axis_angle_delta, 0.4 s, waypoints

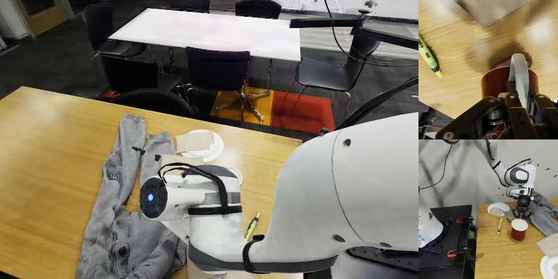R 515 57 74, -24 -52 -82, 91 -40 -1, 14. Camera 453 402 696, 17 -67 -72, -97 -25 1

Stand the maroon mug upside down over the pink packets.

position: 0.6 0.6 -2.4; rotation: 0.80 -0.52 -0.29 1.4; gripper: 0.0
